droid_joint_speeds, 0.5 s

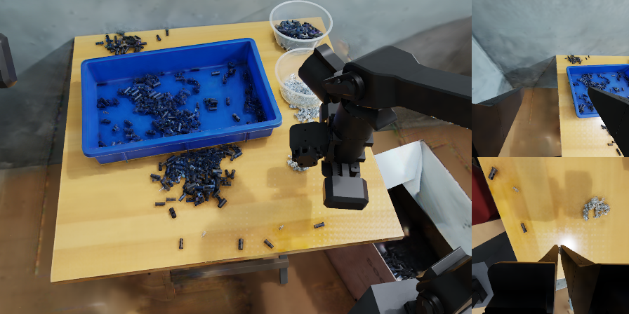R joints 23 87 59 -60 0 -55, 239 -210 74, 3 1 -100, 98 -22 2, 2. L joints 0 69 74 -43 0 0, 351 309 296, 79 -1 -62, -1 -100 0, 85. Camera -118 15 696, 56 -9 -83, -15 -99 1

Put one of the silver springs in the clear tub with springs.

[-0.33, 0.78, 1.09, -0.07, 0.00, 0.67, 1.00, 0.00, 0.00, 0.00, 0.00, 0.00, 0.00, 0.01]
